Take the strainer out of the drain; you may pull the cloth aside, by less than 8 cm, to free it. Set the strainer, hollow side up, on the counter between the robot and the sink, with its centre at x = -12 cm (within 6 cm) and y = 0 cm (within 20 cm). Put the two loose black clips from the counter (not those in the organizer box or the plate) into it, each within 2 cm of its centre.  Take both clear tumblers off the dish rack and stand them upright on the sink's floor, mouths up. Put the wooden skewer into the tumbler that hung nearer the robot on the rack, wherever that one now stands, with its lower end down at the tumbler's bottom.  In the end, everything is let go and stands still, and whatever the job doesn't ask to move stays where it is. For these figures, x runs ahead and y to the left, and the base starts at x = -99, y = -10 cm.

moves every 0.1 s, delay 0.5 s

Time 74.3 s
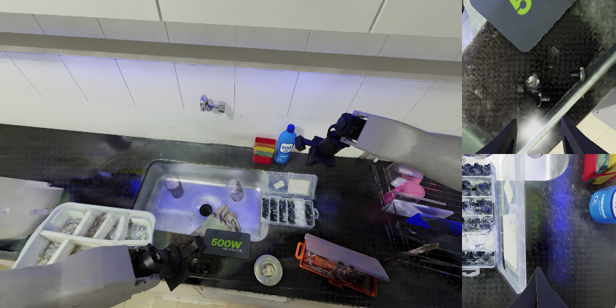C553 R567669364470595505512499599000e644583278 L465695287522596517558501419039e367589238 E500554

hold
hold
hold
hold
R499503500 L500501501500502501500
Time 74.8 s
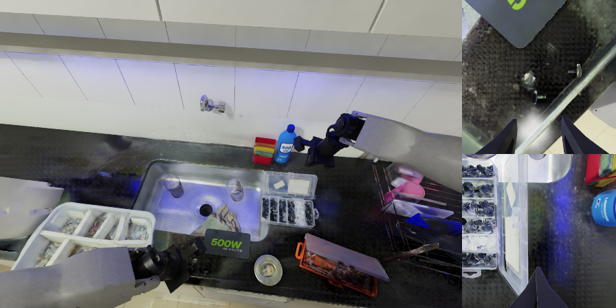C553 R567670364470595504512500599000e643583278 L465695286522596516558500419039e367589238 E500554

R499505500 L500501501500504501500
R496515501 L501502502501514501495
R495523502 L501502504501524502495
R495526500 L500501508501529503500
R497526496 L501499514502531503500e504502513
R499516494e498513494 L503499515503533502500e505505511
R501507492e503509492 L503502509502535502500
R500502489 L501507498499536503500
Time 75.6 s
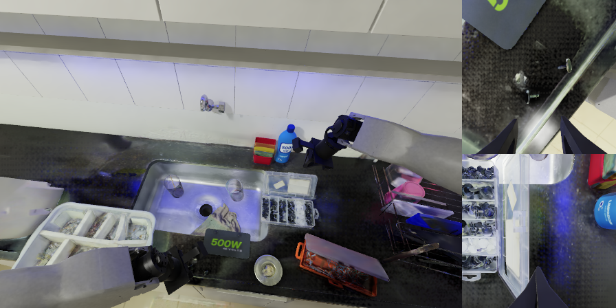C553 R566672364469595503511500599000e642585278 L465696284524597511545500411036e367589239 E500554

R501497488 L502503505500536503500
R503495490 L504497520504535502500e509510512
R503495490 L505497518503533502500e509516505
R503496492 L502504503500535502500e509518502
R502496493 L500512489497532503500
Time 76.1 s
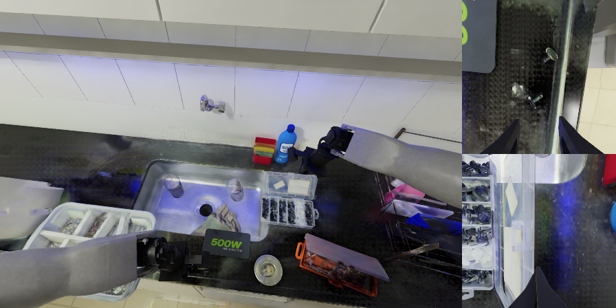C553 R563681361469595503511500599000e640590277 L465697285522597498492500400034e369588246 E500554

R502498496 L503506495499521501500
R503499499 L503501504501513501500
R503500500 L502499507502506500500e503511494
R503500501 L501501504e501511491
R503500500 L500504496
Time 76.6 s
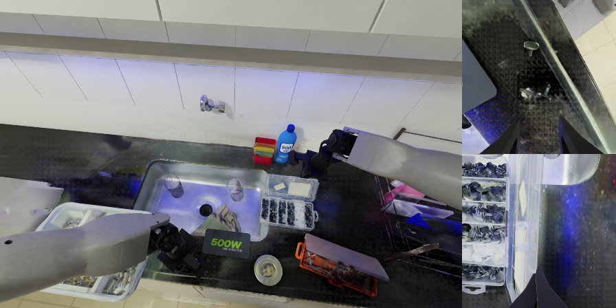C553 R563678356469595503510501599000e643589275 L465696290514598489436501423034e372590252 E500554

R503500500 L498507489497500501500
R502501500 L499503496
hold
hold
hold
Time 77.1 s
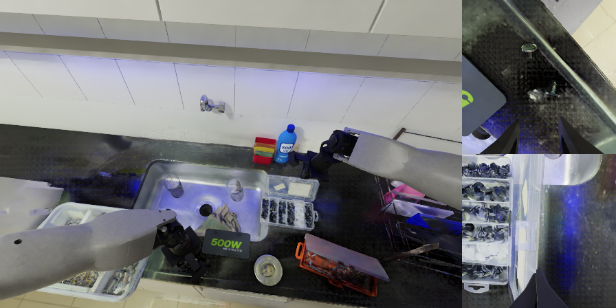C553 R563678355469595502510501599000e644588274 L467695293512599489424502435034e374593254 E500554

hold
hold
hold
hold
hold
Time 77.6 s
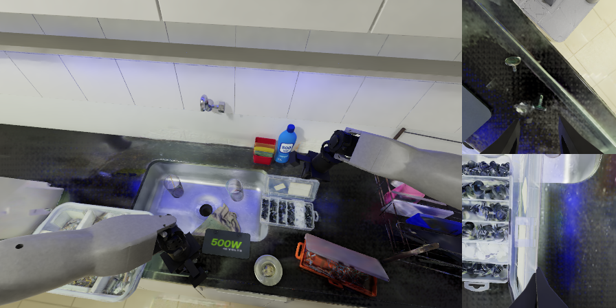C553 R563678355470595503511501599000e644588274 L466697290511598487424500435034e374594253 E500554

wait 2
R500500501501500500508 L500503499
R500500502 L501504499
R501494504 L501510498500500500495
R502489508 L503514498500500500495e505517490
R503478507500501500500 L504515498e506519489
R504466507501503500500 L505516492e505518490
R512465498502510503500 L503513490
R521470489503517506500 L502508493
R533481477503523507500 L501504498500501500495
R539491466502526507500 L500502501501501500495
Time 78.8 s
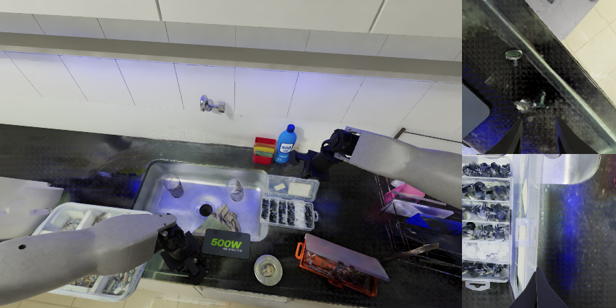C553 R563676355470595502511501599000e645587273 L466699292511599488425501434029e375595252 E500554

R538496461501527508500 L501501501501501500495
R535493463501526508500e531489440 L502501501501500500495
R527494472501520506500e522488455 L502501501501500499495
R521497478500514504500e515488469 L501501500500501499495
R511501487499505501500 L500501500500500500495e501505496
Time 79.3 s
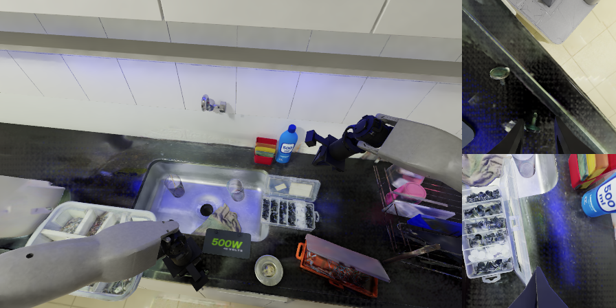C553 R570657355463591518537496593000e655582262 L467703288511598486424499435026e376599249 E500554

R502501498 L500502500500500500495e501505496
R497500502 L500502500500500500495
R497499502 L500503495499500500495
R498499502 L501502499500500500495
R498500502 L500502499500500500495
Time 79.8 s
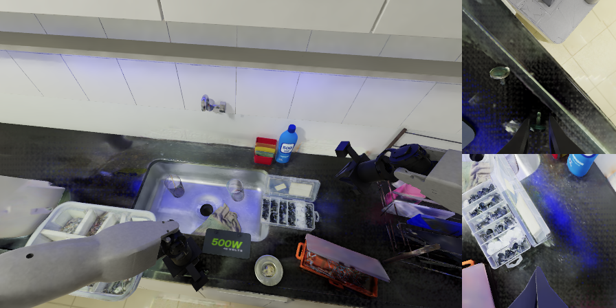C553 R583655342463587531565501576000e666578242 L467703289511598486424499435016e376599249 E500554

L500502499500500500495
L500502499500500500508
hold
hold
hold
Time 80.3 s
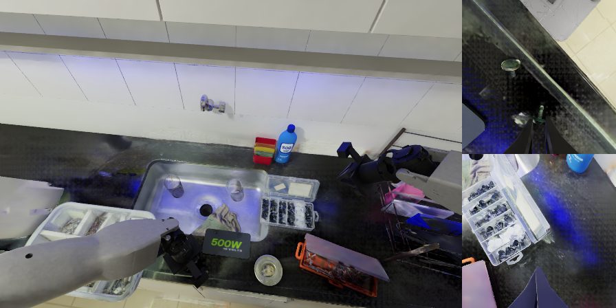C553 R583655341462587531565501576000e666578241 L467702290511599488424500435011e376600249 E500554

hold
hold
hold
L500501500500500500515
L500501500500500500515
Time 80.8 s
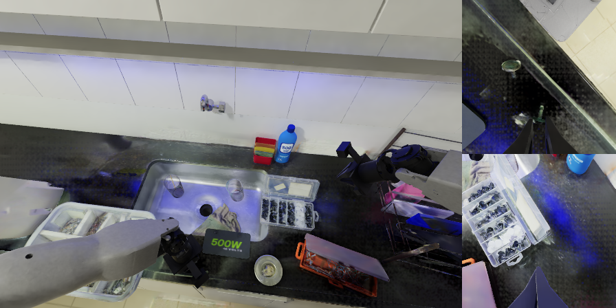C553 R582655342462587531565501576000e666578241 L467702290511599488424501435011e376600249 E500554

L500501500500500500509
L500500504
L500499504
L500500502
L501500500
L501500499
L502499498
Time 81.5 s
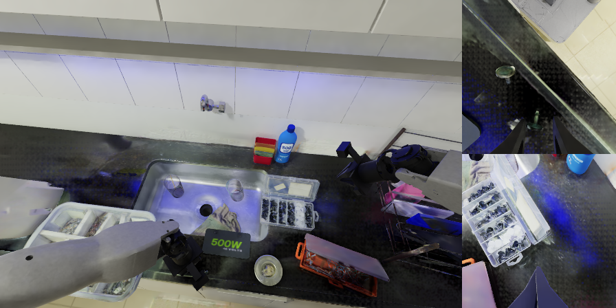C553 R582655342462587531565501576000e666578241 L467703289511599487424500435025e376600248 E500554

L503499497
L503499497
L502500498
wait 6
L501503501
L501505501
L501504501
L501503501
L499503501500500500495
L499503501500500500495
L499502501500500500495
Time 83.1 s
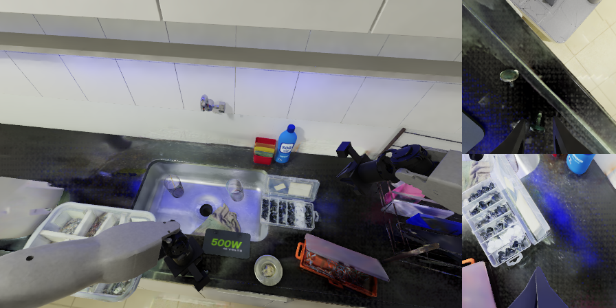C553 R582655342462587531565501576000e666578241 L468702288511599487424500435025e376600249 E500554

L500502500500500500495
L500502500500500500495
L500502500500500500495
L500502500500500500495
L500502500500500500495
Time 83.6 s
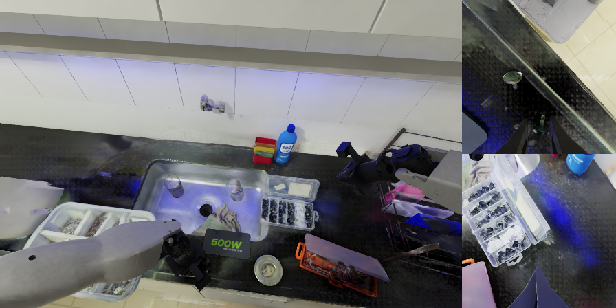C553 R582655342462587531565501576000e666578241 L469703289511599487424500435019e377601249 E500554

L500502500500500500495
L499501500500500500495
L499501500500500500495
L499502500500500500508
hold
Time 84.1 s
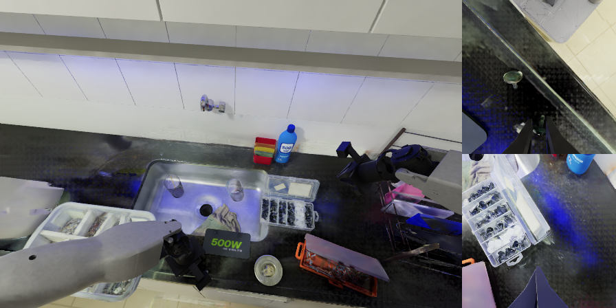C553 R582655342462587531565501576000e666578241 L469703289511599487424500435012e377601249 E500554

L500500500
L500499500
L504490502
L509481504
L522475505
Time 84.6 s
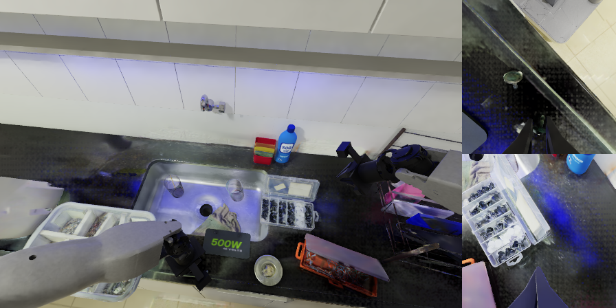C553 R582655342462587531565501576000e666578241 L469703289511599487424500435012e377601249 E500554

L535472509
L550480506
L560489499
L564495496
L564497494e542535518
L563498494e545534516
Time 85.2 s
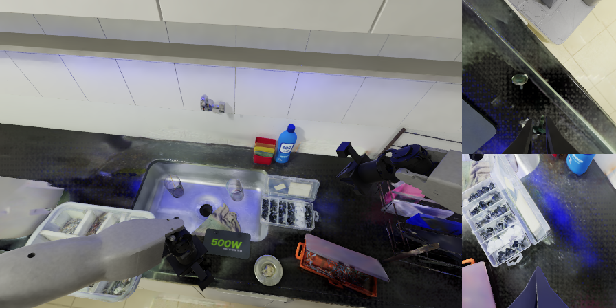C553 R582655342462587531565501576000e666578241 L472697289509599486424498435012e379602251 E500554

L563500491
L560501491
L558501494
L548504496
L539506496
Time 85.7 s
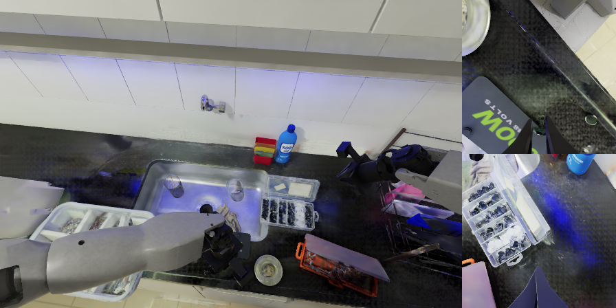C553 R582655342462587531565501576000e666578241 L499692290510599488424500435012e394612262 E500554

L525505497
L514504499
L504503500
hold
hold
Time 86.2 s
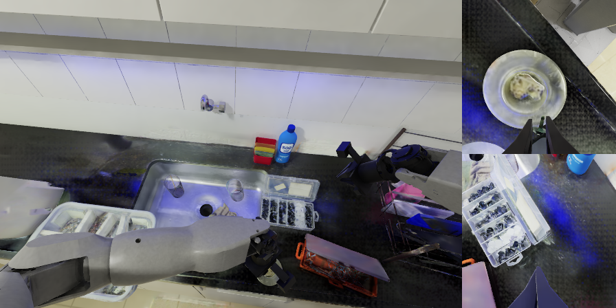C553 R582655342462587531565501576000e666578241 L526693286512598487424500435012e414623268 E500554

hold
L499502499
L499503499
L499508498
L498513498
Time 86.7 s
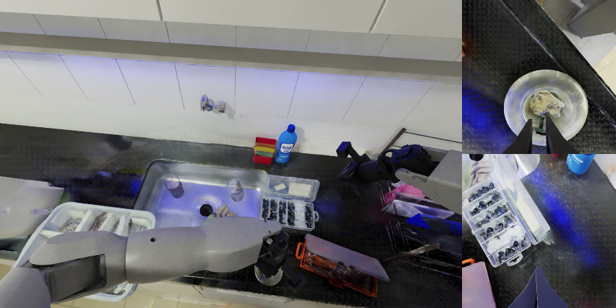C553 R582655342462587531565501576000e666578241 L531694286512598487424501435012e420625270 E500554

L497515496500500500495
L498513496500500500495
L500500500
L500500500
hold
L500502499
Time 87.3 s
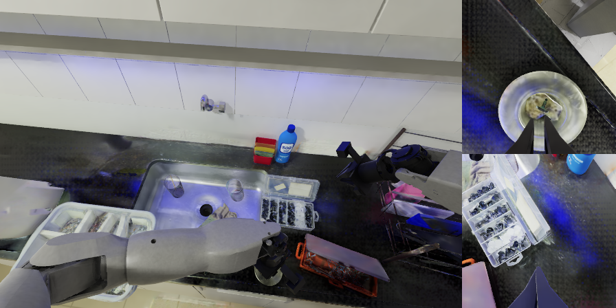C553 R582655342462587531565501576000e666578241 L530697286511599487424500435006e419626269 E500554

L500499501
L499497501
L491489502
L482481502499501500500
L461483505498505499532
L446488510497508498532
L435496510496509498521
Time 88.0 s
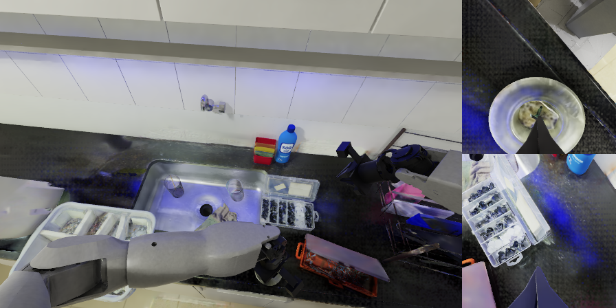C553 R582655342462587531565501576000e666578241 L530699284511599487424500435000e418626268 E500554

L454500507498505499500
L454500506498506499500
L450498504496510497500
L439497506495511496500e460475479
L437505508497506499500e464479476
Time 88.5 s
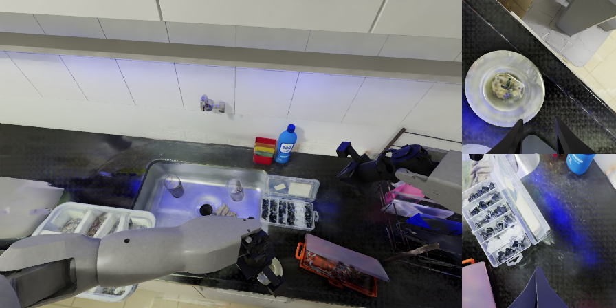C553 R582655342462587531565501576000e666578241 L516692284512598481418499443030e407620267 E500554

L445511504498503500500
L470519493498502500500
L489523490
L502517493
L504511495
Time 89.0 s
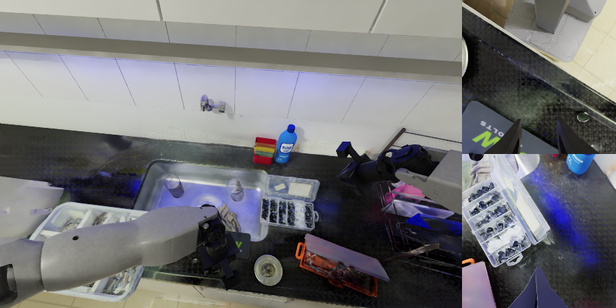C553 R582655342462587531565501576000e666578241 L490690288513596474410501457031e389609260 E500554

L504505499
L502503500
L502501500
L502501500
L502501501
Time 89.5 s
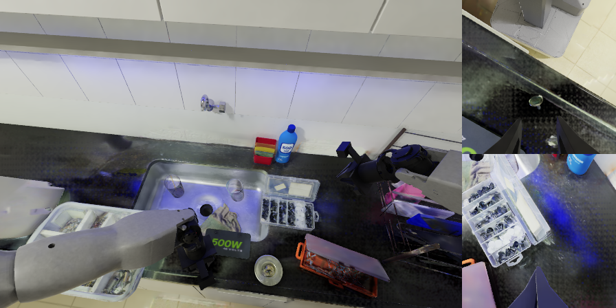C553 R582655342462587531565501576000e666578241 L478697286512595472409499458031e382605254 E500554

L502501501
L502501501
hold
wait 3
L500502499
L501503498
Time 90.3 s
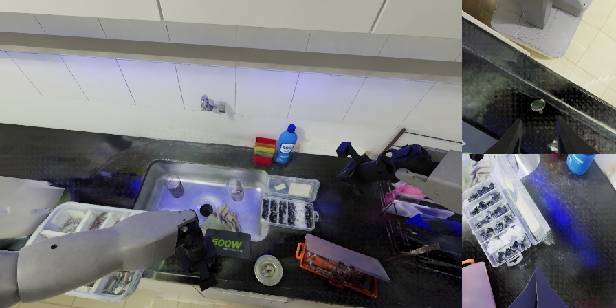C553 R582655342462587531565501576000e666578241 L478698286512595472409499458031e383606254 E500554

L502508497500500500495
L503513494500500500495
L503514493
L502512493
L501507497
L500505498
L500503499499500500495
L500503499499500500495
L500502498500500500495
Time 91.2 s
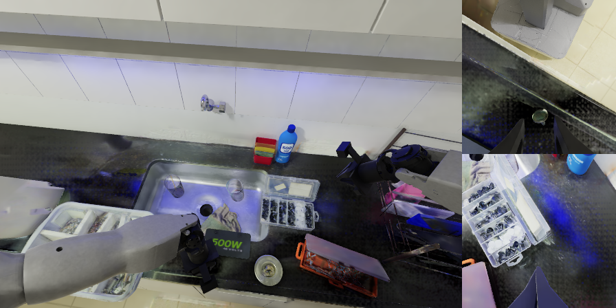C553 R582655342462587531565501576000e666578241 L479702285512595472409500459026e384607254 E500554

L500501498500500500495
L499502498500500500495
L499502499500500501495
L499502498500500501495
L499501499500500500495
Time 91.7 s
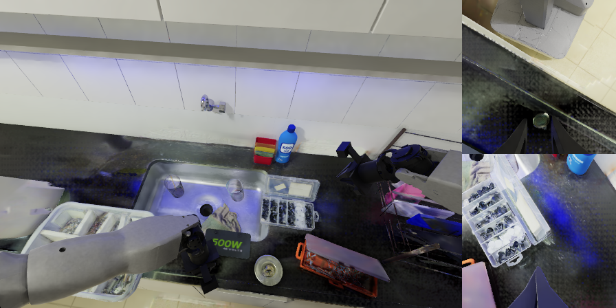C553 R582655342462587531565501576000e666578241 L480703285512595472409500459021e385608254 E500554

L500501500500500500495
L499502500500500500495
L500502499500500500508
hold
L500500500
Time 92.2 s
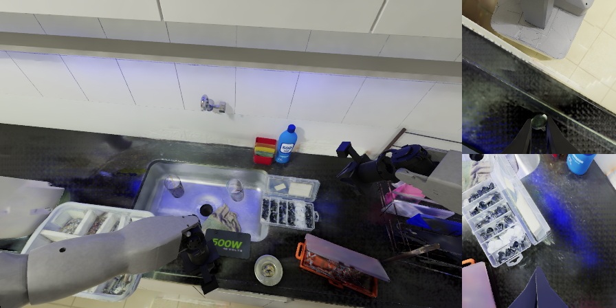C553 R582655342462587531565501576000e666578241 L480703285512595472409500459013e385608254 E500554

L500499500
L503494503
L508488506
L522485510
L536485512
